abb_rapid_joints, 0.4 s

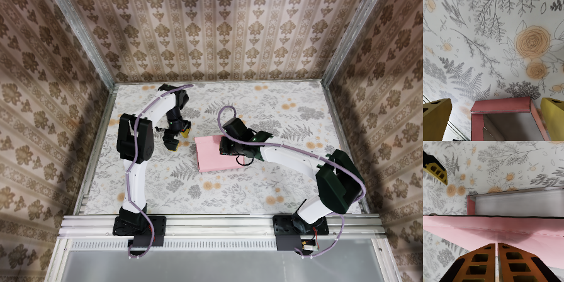R joints 46 88 59 -25 0 44, 280 -23 126, 41 41 -81, 11 -91 -40, 0. L joints -19 126 105 -85 9 -88, 333 165 76, -32 -6 -95, 90 -35 -28, 86. Camera -169 0 946, 50 3 -86, 0 -100 -3
T_ROB_R: MoveAbsJ [45.8,88.0,58.8,-24.8,0.4,43.6], vmax, fine, tool0;
T_ROB_R: g_MoveTo 0.0;
T_ROB_L: MoveAbsJ [-18.6,125.9,105.4,-85.2,8.9,-87.6], vmax, fine, tool0;
T_ROB_L: g_MoveTo 85.9;

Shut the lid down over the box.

T_ROB_R: MoveAbsJ [44.3,90.0,58.1,-19.1,-0.7,42.6], vmax, fine, tool0;
T_ROB_L: g_MoveTo 86.3;
